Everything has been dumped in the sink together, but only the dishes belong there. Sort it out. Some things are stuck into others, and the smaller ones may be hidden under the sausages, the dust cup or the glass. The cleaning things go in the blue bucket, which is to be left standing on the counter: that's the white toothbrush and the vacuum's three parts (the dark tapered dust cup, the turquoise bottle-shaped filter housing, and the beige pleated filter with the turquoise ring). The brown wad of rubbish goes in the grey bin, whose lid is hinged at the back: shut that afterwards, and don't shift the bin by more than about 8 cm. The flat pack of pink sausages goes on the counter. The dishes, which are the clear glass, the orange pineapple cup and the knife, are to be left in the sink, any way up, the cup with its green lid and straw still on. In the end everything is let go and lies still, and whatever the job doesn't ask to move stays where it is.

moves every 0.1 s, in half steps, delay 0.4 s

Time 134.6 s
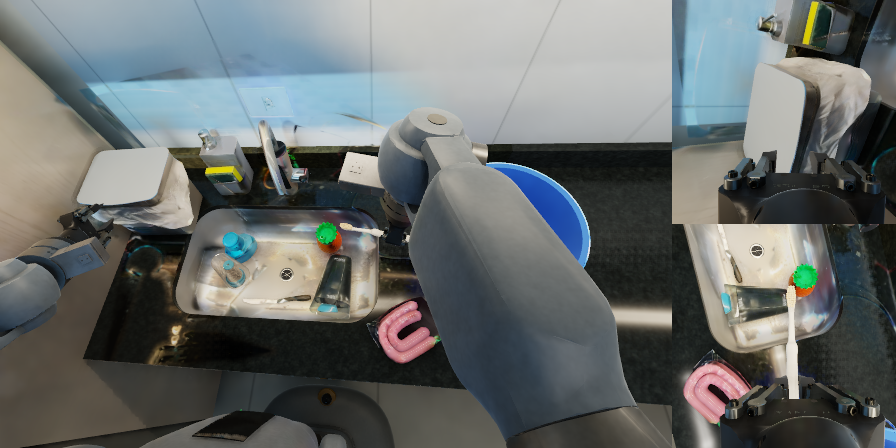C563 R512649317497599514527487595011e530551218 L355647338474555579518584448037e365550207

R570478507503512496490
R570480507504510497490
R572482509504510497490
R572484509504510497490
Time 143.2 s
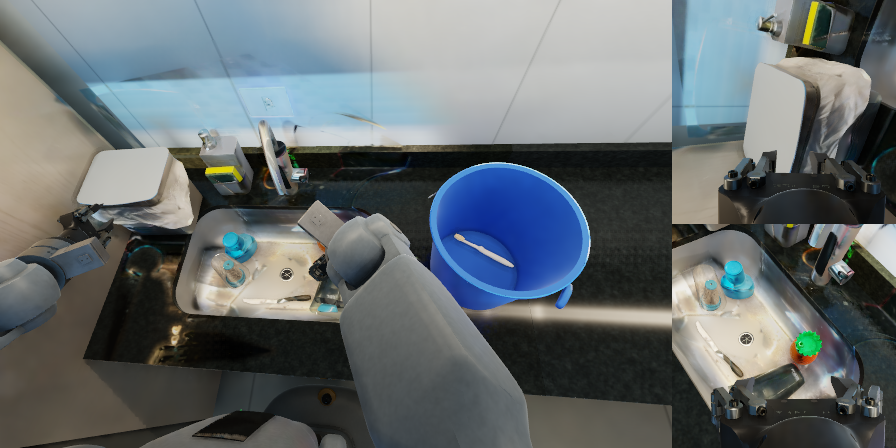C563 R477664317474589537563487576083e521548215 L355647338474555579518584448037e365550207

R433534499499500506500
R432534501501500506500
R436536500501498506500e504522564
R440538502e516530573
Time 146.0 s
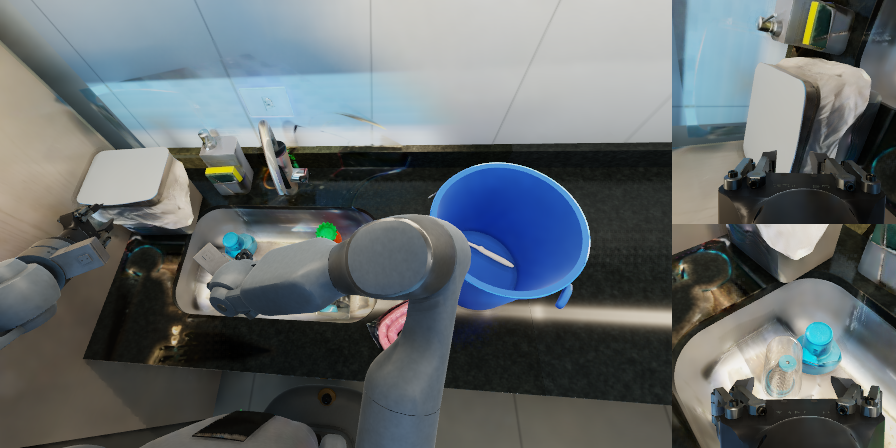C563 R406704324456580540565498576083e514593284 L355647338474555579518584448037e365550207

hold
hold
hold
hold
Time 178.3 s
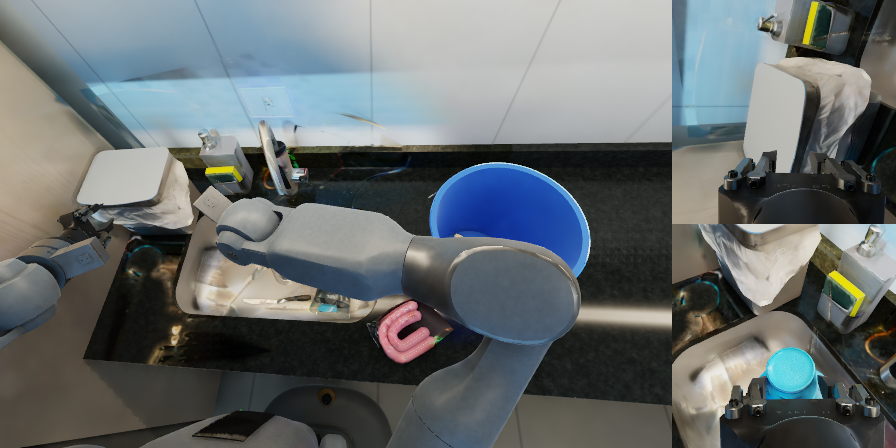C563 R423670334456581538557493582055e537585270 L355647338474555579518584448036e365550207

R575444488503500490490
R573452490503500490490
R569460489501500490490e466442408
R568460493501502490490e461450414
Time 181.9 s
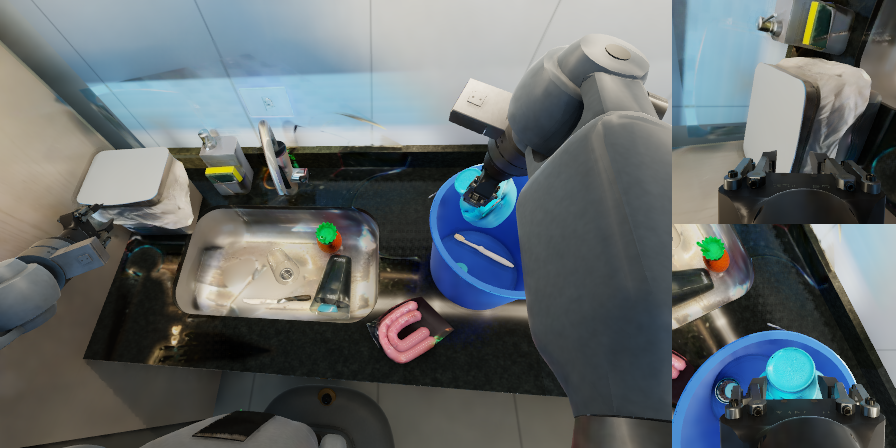C563 R548634331502595530552473581055e530551218 L355647338474555579518584448036e365550207

R508574501501496526490e575554506
R510576501501496526490e571558507
R504572501503496526490
R504572499501498522490
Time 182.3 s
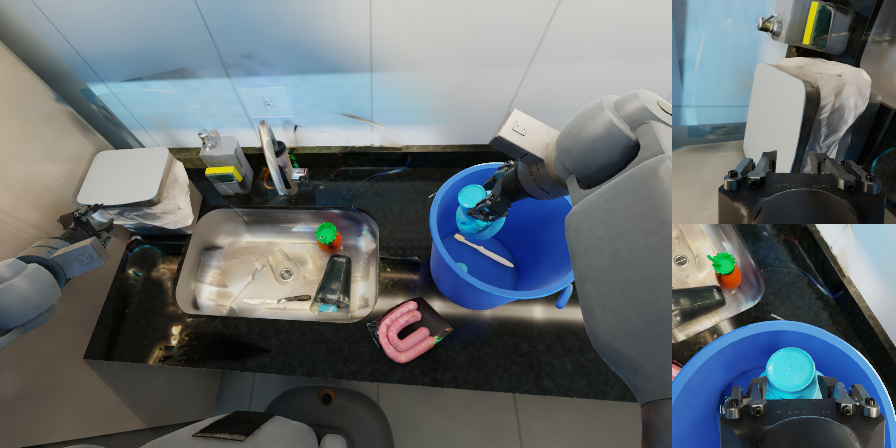C563 R550648331483594531554483583055e544559219 L355647338474555579518584448036e365550207

R505574495500498518490
R503574496500498516490
R503572494497500510490
R501566494497500506490
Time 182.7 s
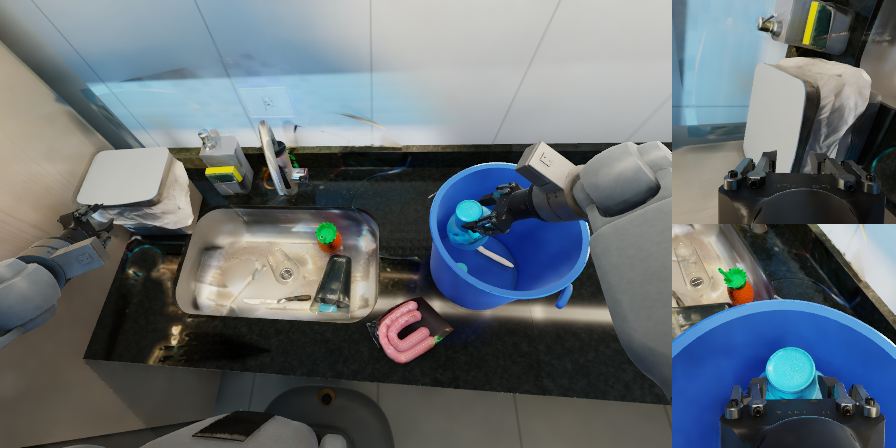C563 R551663331465588532553491584055e558570221 L355647338474555579518584448036e365550207

R497554496499500506490
R497544494e519526504
R497532494
R496524497
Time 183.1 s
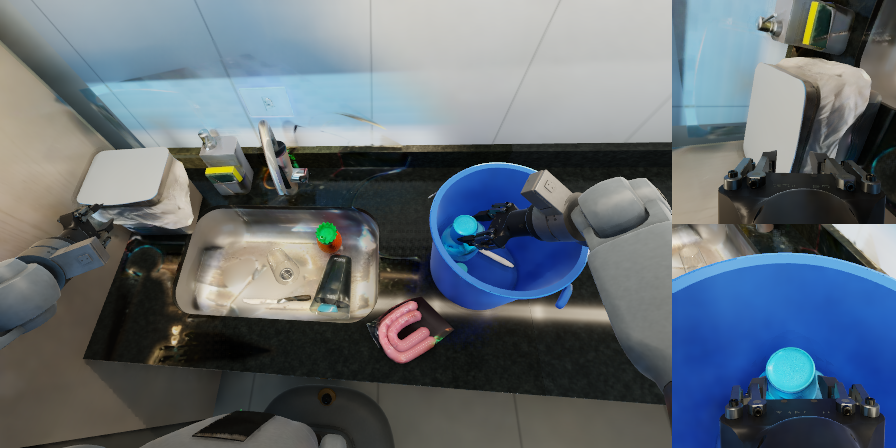C563 R552677331456584531554497584055e565578224 L355647338474555579518584448036e365550207

R497524496498498502490
R497522496
R501518496
R502514498
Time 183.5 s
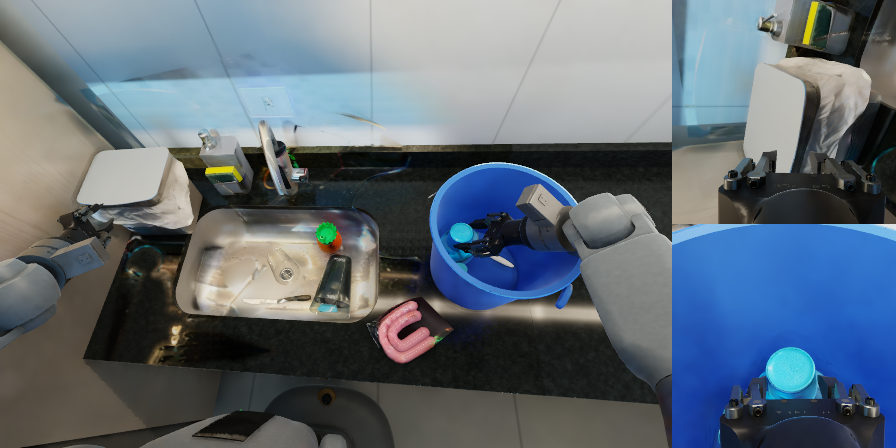C563 R551685330454583531554498584055e568583225 L355647338474555579518584448036e365550207

R500516498
R497518496
R497514496
R499510496500500500514
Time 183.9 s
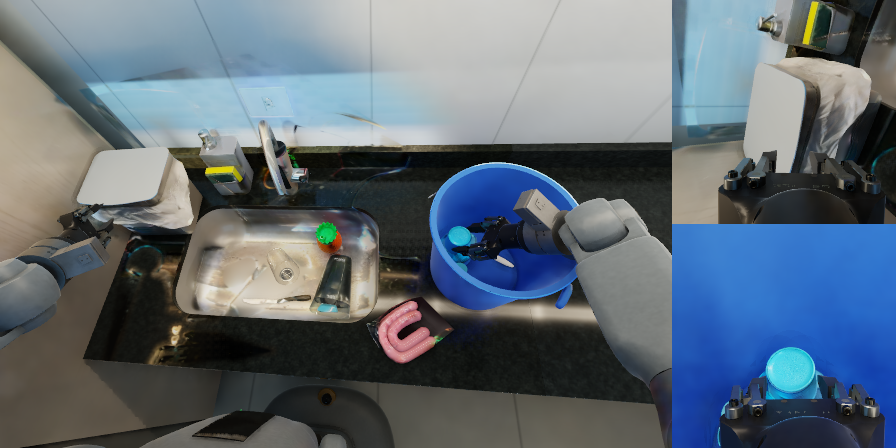C563 R551688330453583531554499584055e569584226 L355647338474555579518584448036e365550207

R499506496498500500514
R499506496498500500512
R501506496498500500505
R502506498
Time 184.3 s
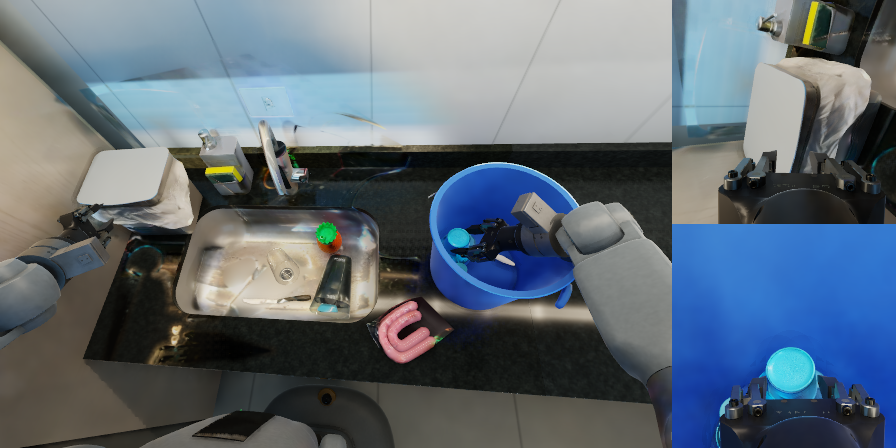C563 R551690330453583531554499584055e569585227 L355647338474555579518584448036e365550207

R502504498
hold
hold
hold
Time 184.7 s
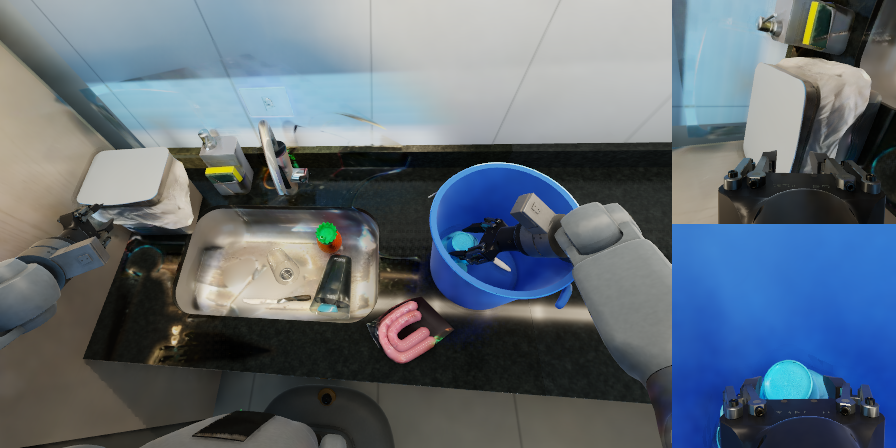C563 R550691329453583531554499584067e569585227 L355647338474555579518584448036e365550207

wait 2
R500456498499500496508
R498414498499498492508
R493380505502496488506
R494378501500496486500
R491378493500490482528
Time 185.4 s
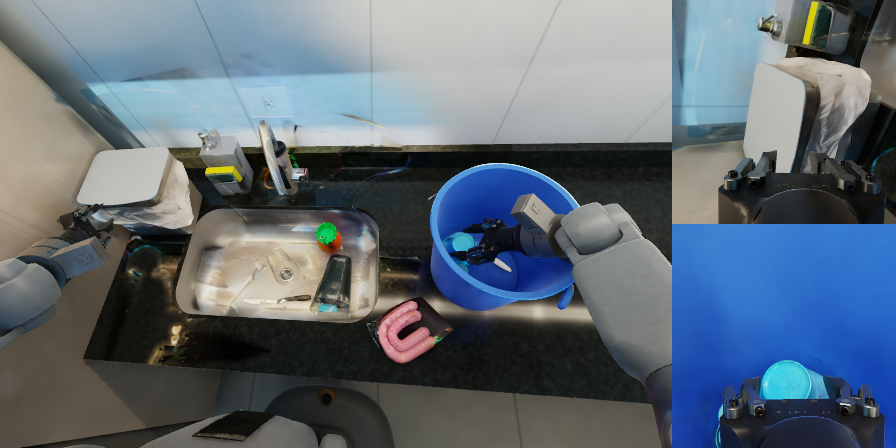C563 R551690329453583530554500584068e568584226 L355647338474555579518584448036e365550207

R491380489501484476527
R488400487501482474519
R488420487501482476506
R482438482501478474500e461466481
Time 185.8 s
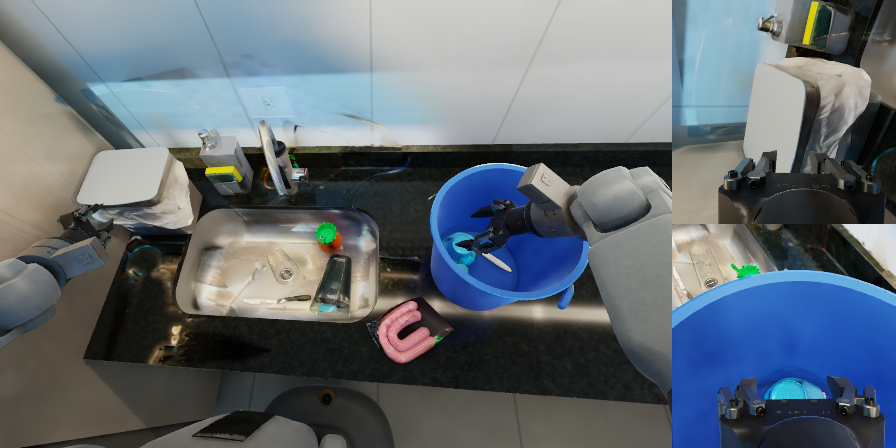C563 R550669328460587527551497586078e561574222 L355647338474555579518584448036e365550207

R471442482502474471500
R453456480505470475500
R447472479505468475500
R439492480503466477500
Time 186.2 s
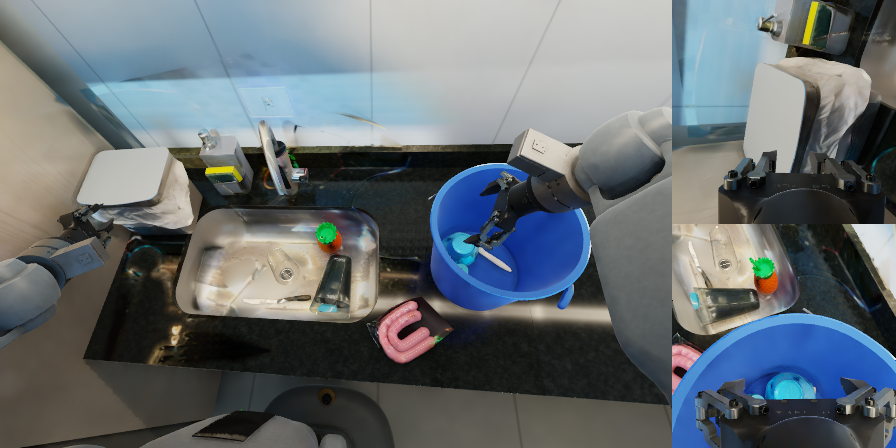C563 R548650324473594522538489592101e551563218 L355647338474555579518584448036e365550207

R431502483503466479500
R431516483504468483500
R431522483502468488500
R435528484502470488500
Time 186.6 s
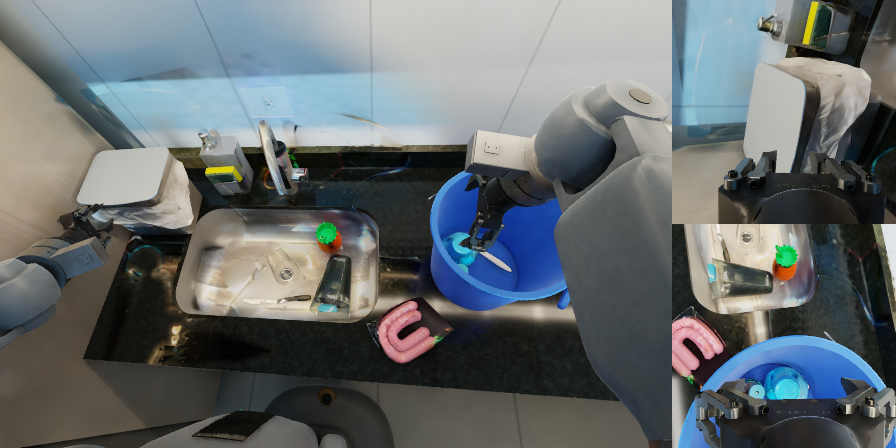C563 R540643320487597520515482597101e543557214 L355647338474555579518584448036e365550207

R438530488504472487500
R436534486503470490500
R436538486503470490500
R436542488502470488500
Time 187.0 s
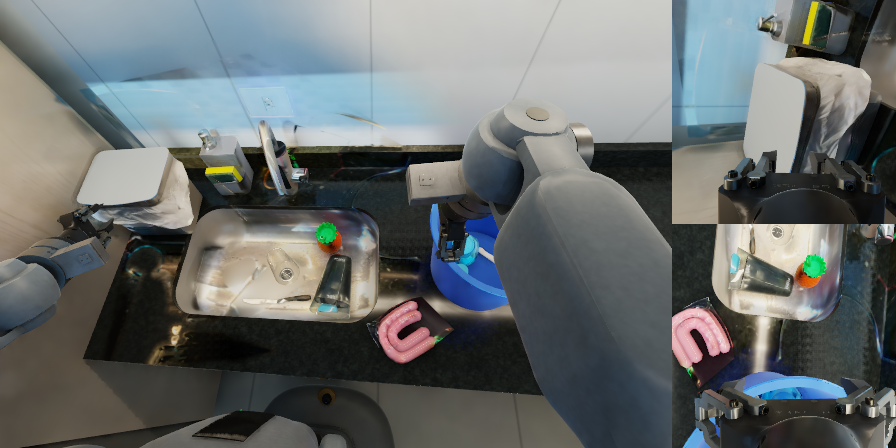C563 R527646318494598521491479597101e538554212 L355647338474555579518584448036e365550207

R438544486502468488500
R440548488502470488500
R442550487502470488500
R446554487500470488500
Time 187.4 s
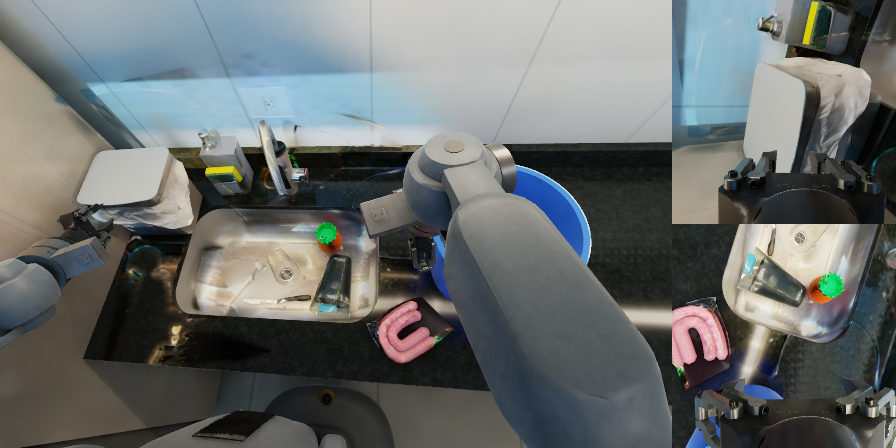C563 R515652316497597523470477593101e535553213 L355647338474555579518584448036e365550207

R448554489500470488500
R450558490502470488500
R451558492503472490500
R457562492501472490500
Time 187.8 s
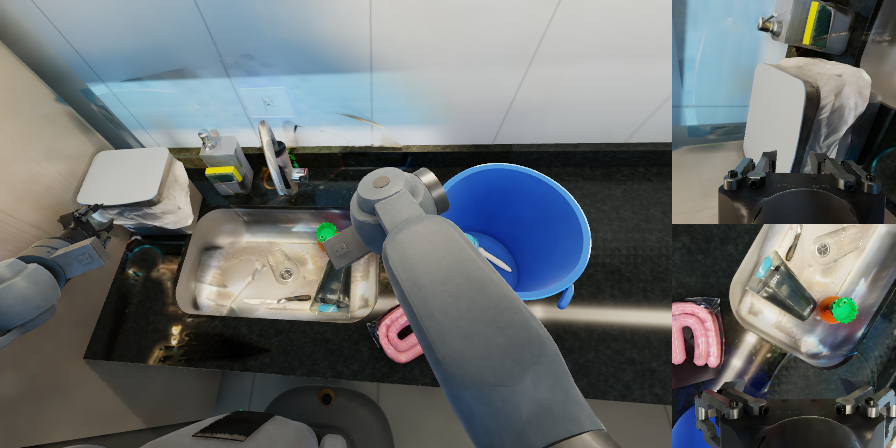C563 R503662315501597525449479584101e530551217 L355647338474555579518584448036e365550207

R459562493500472488500e493510553
R461564493500474488500e498516559
R457564496501474492500
R463566495501474490500
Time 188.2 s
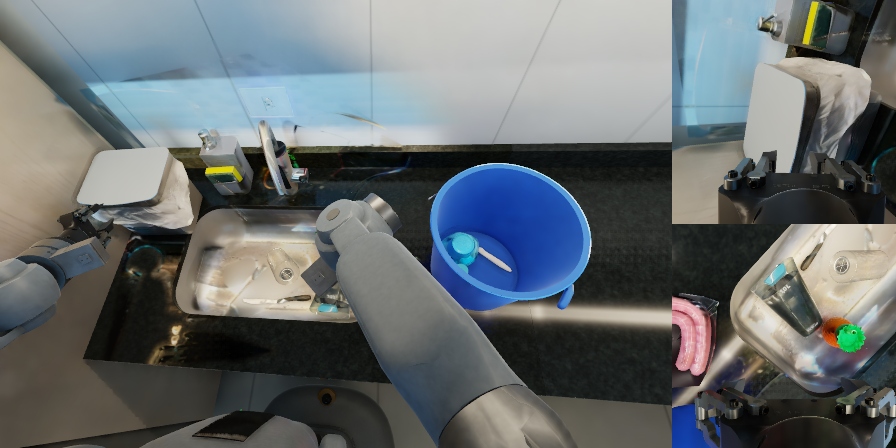C563 R494673314504596528432482571101e526551224 L355647338474555579518584448036e365550207

R467568496503476490500
R469570496503476490500e501532572
R471570496501476490500e512542577
R467570496499476492500
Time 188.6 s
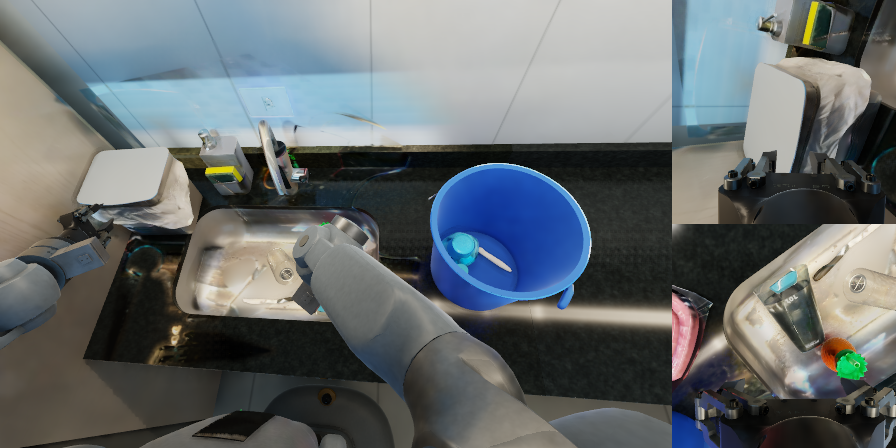C563 R486685315506595531419487557101e523553236 L355647338474555579518584448036e365550207

R470568500501476492500
R472564500501478492500e497548569
R476556499501480492500e515554565
R476548499499484496500
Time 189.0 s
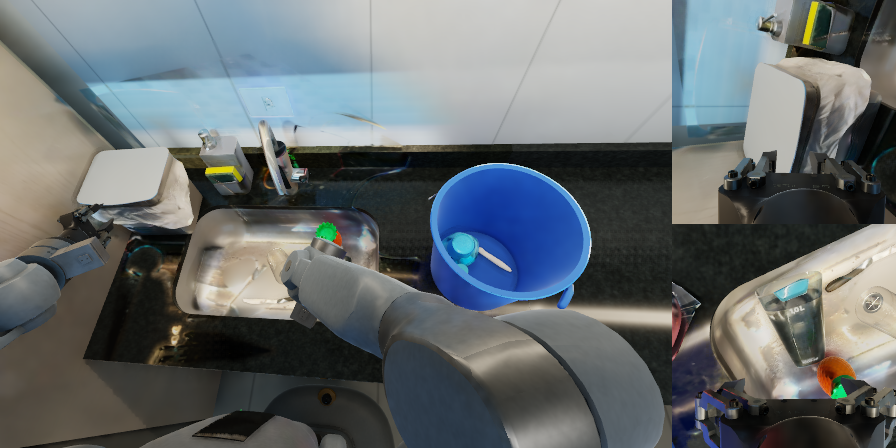C563 R481699315508594534409493541101e521559250 L355647338474555579518584448036e365550207

R482536500500488498500
R486528502502490498500e514536532
R494516503502494498500e531536524
R490514499500496500500
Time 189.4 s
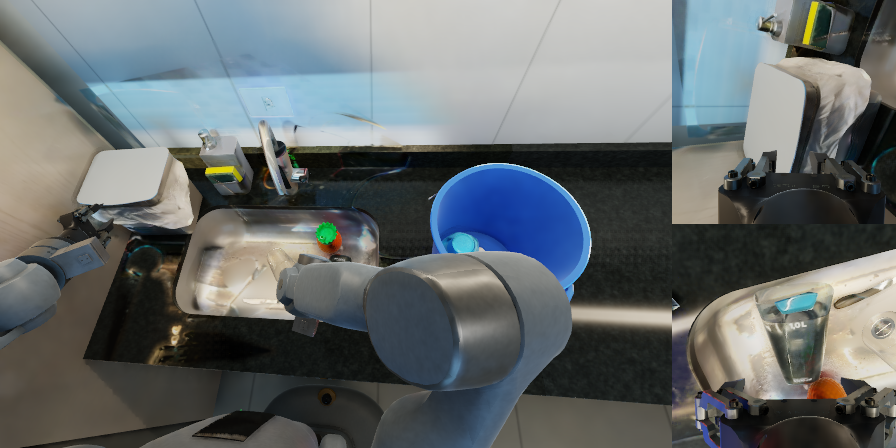C563 R476712315509593536404499527101e519567263 L355647338474555579518584448036e365550207

R488512504
R490514501500494498500e516528518
R490512501500494498500e525532519
R490512499500496500500
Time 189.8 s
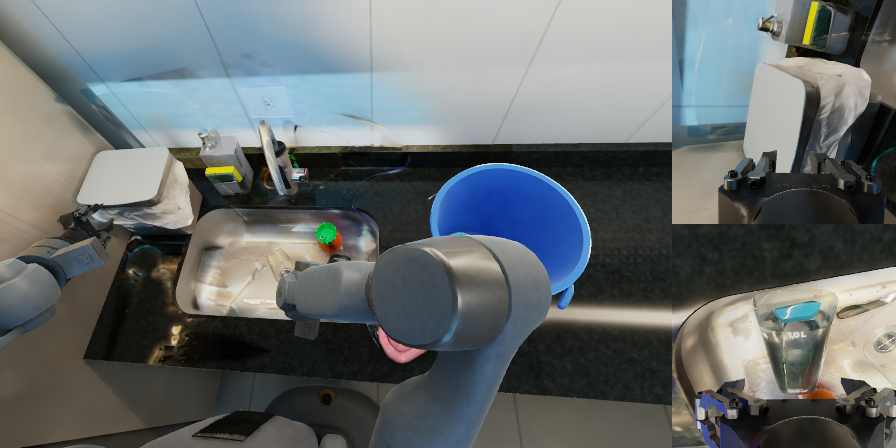C563 R474717315509592537402501521101e520574269 L355647338474555579518584448036e365550207

R490510501
R492510503502496500500e514524512
R494506503e517520510
R494502499
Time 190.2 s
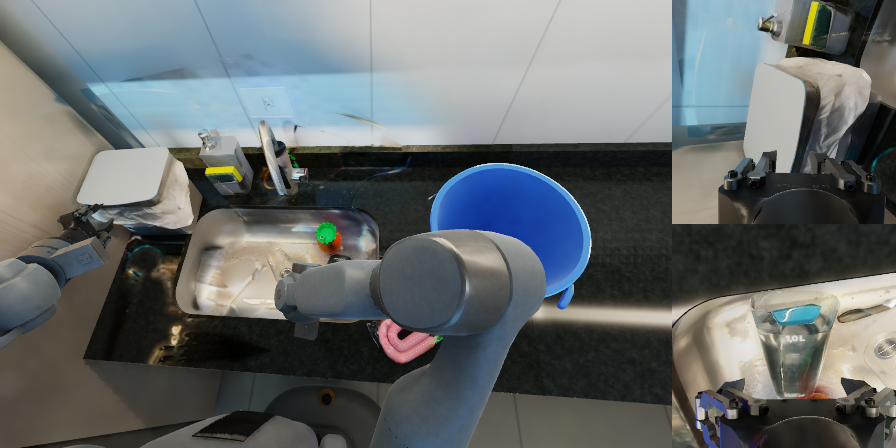C563 R473720315509592537402502518101e522578272 L355647338474555579518584448036e365550207

R494496501
R496496501
hold
hold
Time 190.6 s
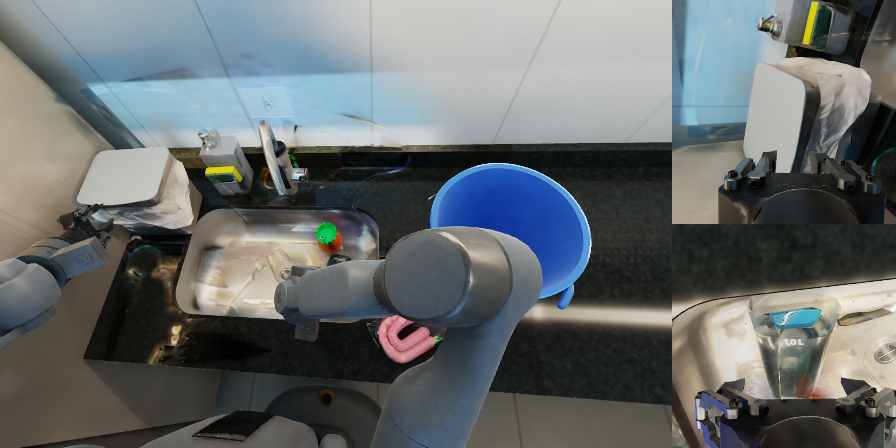C563 R472722316509592538401503516101e524582274 L355647338474555579518584448036e365550207

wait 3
R502518514
R501538526
R504556534
R505562538e509566537
R507566537e517574536
R504568532
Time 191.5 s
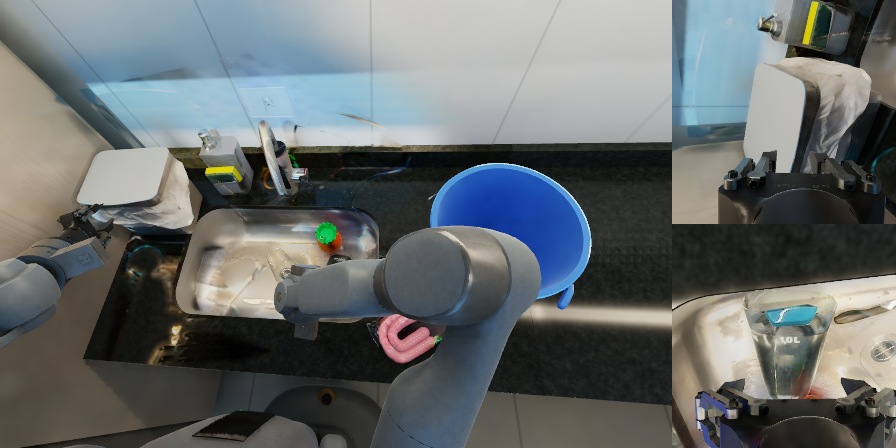C563 R472723317508592539401502516101e524584276 L355647338474555579518584448036e365550207

R503560526
R505556522
R504546518e514554516
R504538514e522552511
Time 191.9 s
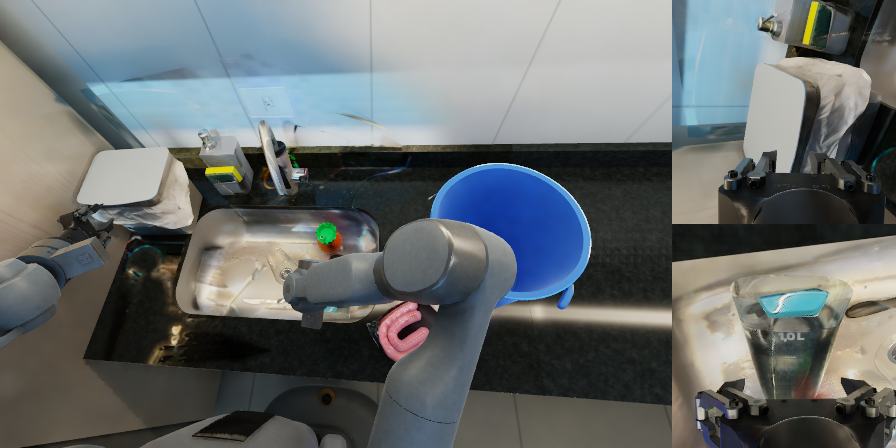C563 R472735325508592539401502516101e524595282 L355647338474555579518584448036e365550207

R501522504498500500460
R500508500498500500460
R498502502500500500460
R498500502500500500460
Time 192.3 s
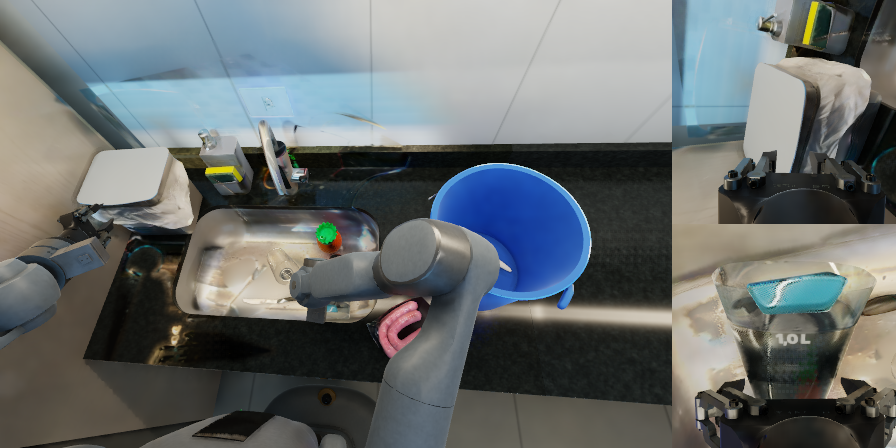C563 R473745329508592539401502516101e524604286 L355647338474555579518584448036e365550207

R498500500500500500460
R498500500500500500460
R509458495
R523416491
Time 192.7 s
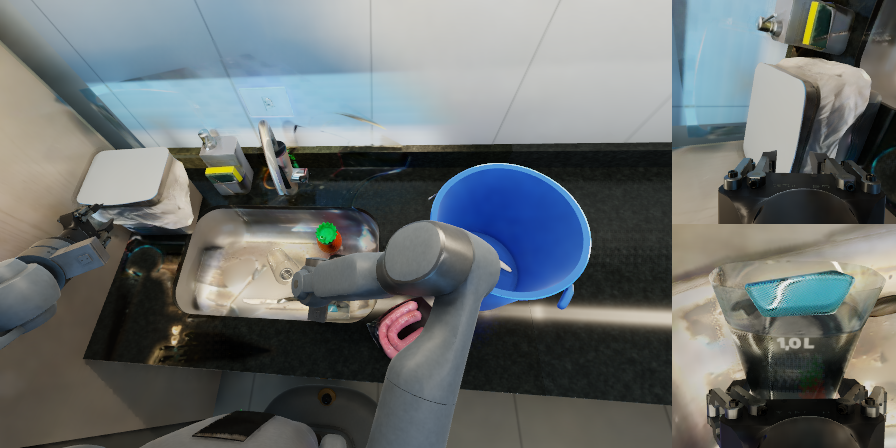C563 R474747329509592538401503516088e525607287 L355647338474555579518584448036e365550207

R523390493
R517390490
R512386486
R513382488
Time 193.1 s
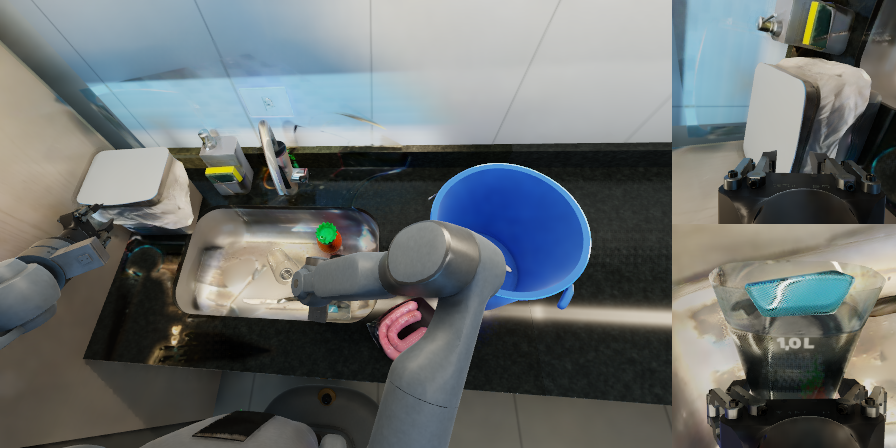C563 R475742328509592538401503516088e527604284 L355647338474555579518584448036e365550207

R513382488
R513384488
R511406492
R507428495
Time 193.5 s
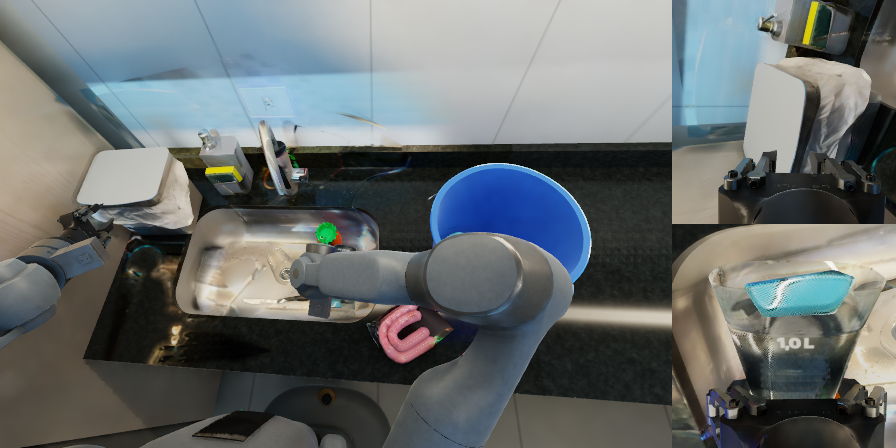C563 R479720326509592537401503516088e536588273 L355647338474555579518584448036e365550207

R503464496
R500486500
hold
hold
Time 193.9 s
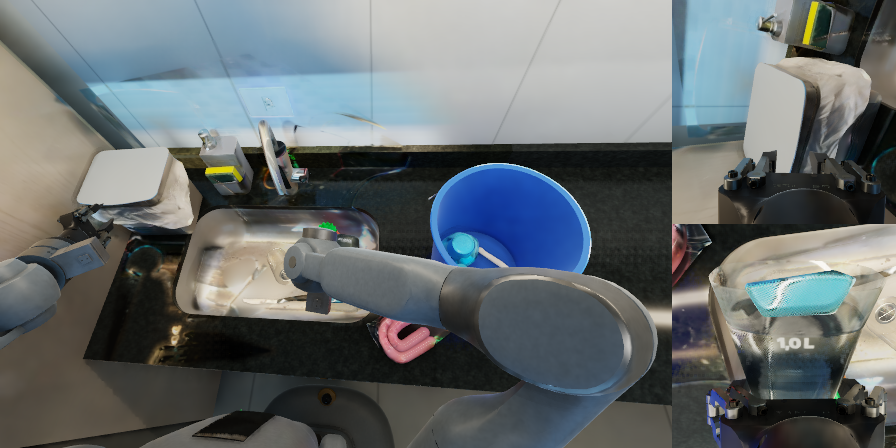C563 R482699324509592538401503516088e542578260 L355647338474555579518584448036e365550207

hold
R515458494501508504490
R531418490501518506490
R534390496503522508490
R533386494503524508490
R540384497503526508490
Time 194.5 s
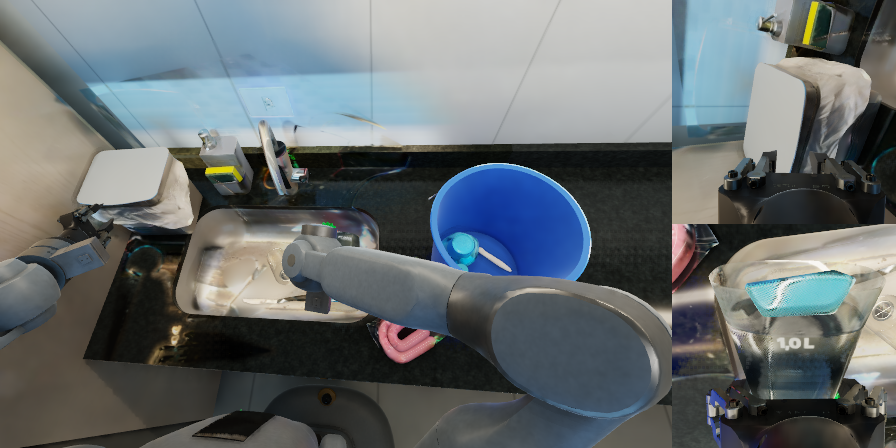C563 R483695323509592537402502517088e544576256 L355647338474555579518584448036e365550207

R544384496503526508490
R554390497503530510490
R562394498504532512490
R571406501502534514490
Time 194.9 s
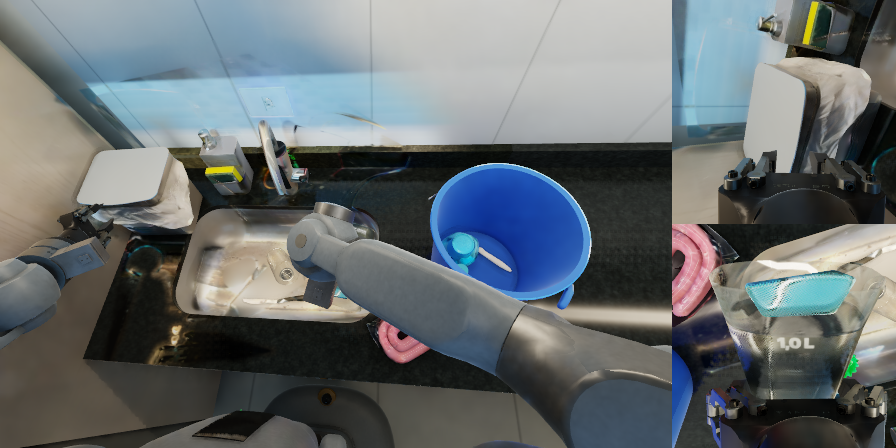C563 R490675320510593535406498533088e552573242 L355647338474555579518584448036e365550207

R577416502500534514490e508486434
R575434502500532512490e494478440
R573444505501530510490
R567458501499528510490
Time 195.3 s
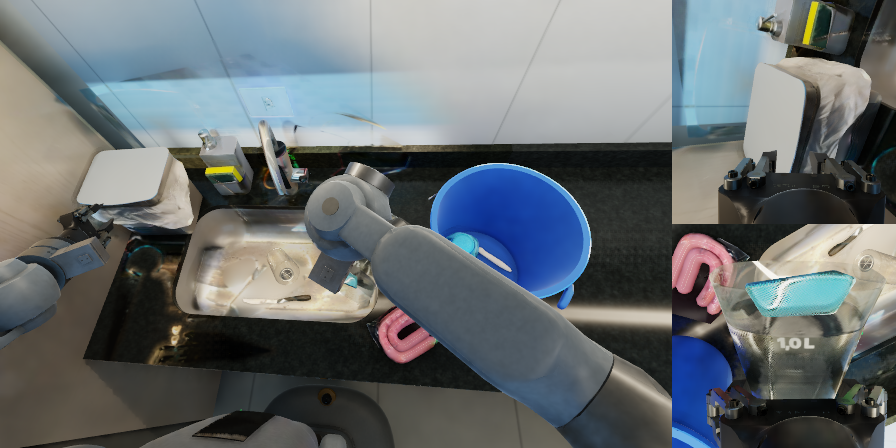C563 R502654318511594533416492553088e557572229 L355647338474555579518584448036e365550207

R567462503499528510490e492488467
R567468505499528510490e483478466
R571468505499528510490
R571476503497526510490
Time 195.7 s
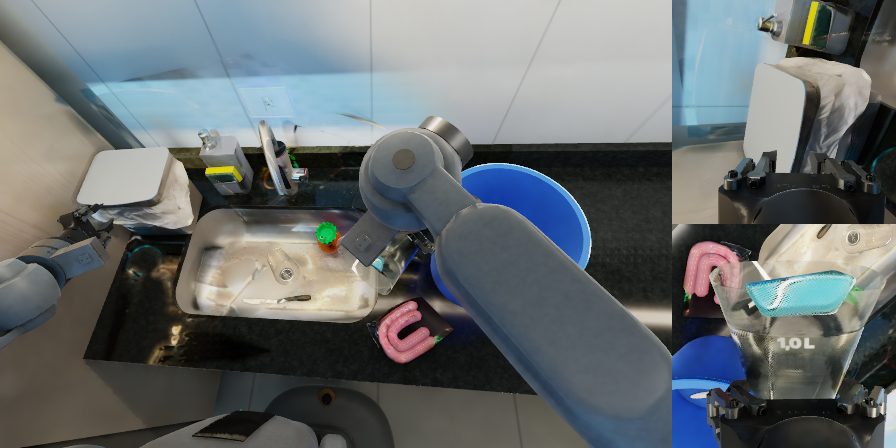C563 R517641317510595529430486570088e559570218 L355647338474555579518584448036e365550207

R569478505498526512490e486486484
R569486505498526512490e478478485
R577486506497528510490
R575500506496526513490
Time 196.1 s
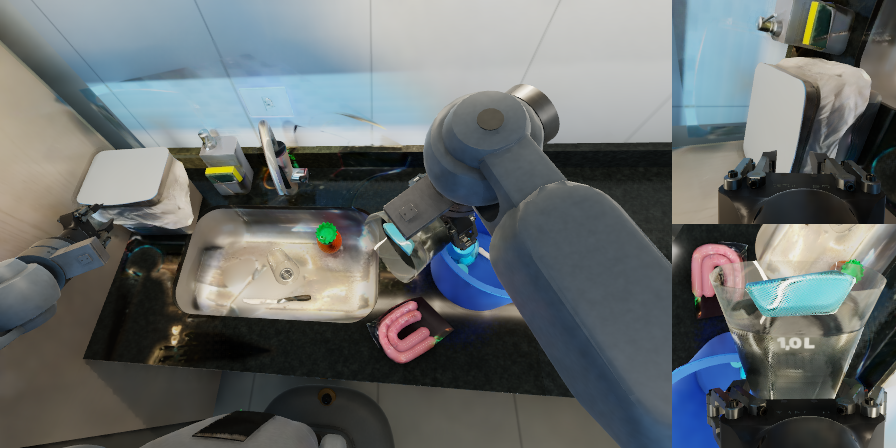C563 R530636317508596526446483582088e558569213 L355647338474555579518584448036e365550207

R573510506494526513490e489492509
R567528503492524513490e484486516
R567532505491522511490
R557546505490518513490
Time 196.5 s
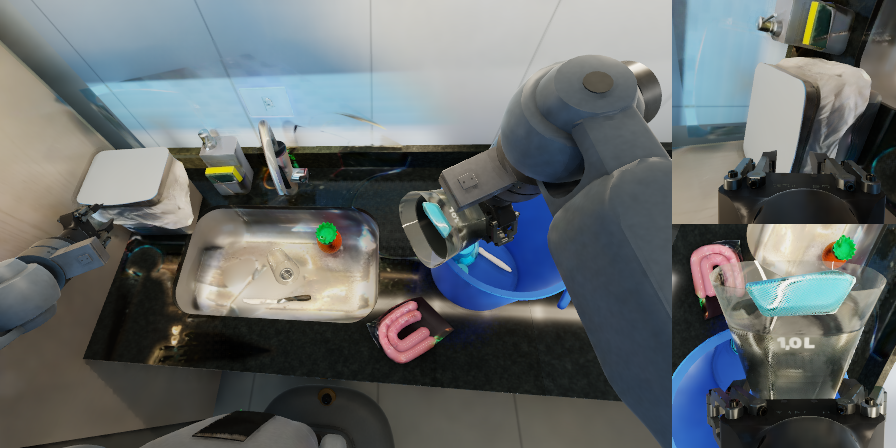C563 R544633318504597522463481591088e556567212 L355647338474555579518584448036e365550207

R551554503490516513490e498504534
R543560502490512513490e491498538
R540562501489510509490
R533566502489508509490
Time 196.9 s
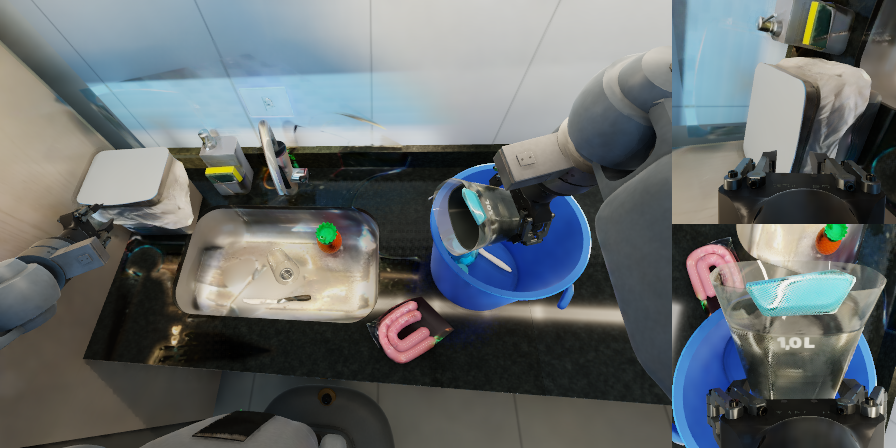C563 R557639318497599516480484597088e556567215 L355647338474555579518584448036e365550207

R527568503489508511490
R525570503491506509490e500512542
R522570501493506507490e493508541
R522570499492504503490
